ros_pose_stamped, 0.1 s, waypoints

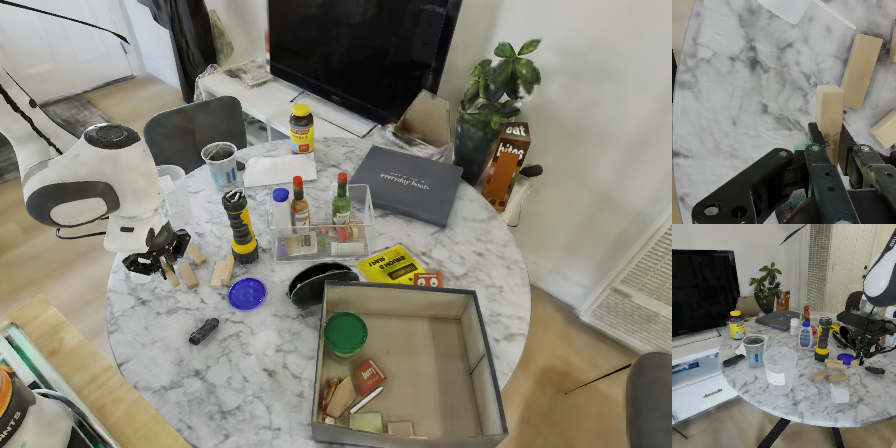R 326 99 103, -1 9 -100, 99 -16 -2, 15. Camera 130 -470 743, 58 40 -71, 58 -81 2
pose: {position: {x: 0.3261, y: 0.0985, z: 0.1029}, orientation: {x: -0.762, y: -0.645, z: -0.027, w: 0.039}}
gripper: {position: 0.0148}

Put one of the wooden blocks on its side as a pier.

pose: {position: {x: 0.3242, y: 0.0796, z: 0.0585}, orientation: {x: -0.729, y: -0.684, z: -0.019, w: 0.019}}
gripper: {position: 0.0000}
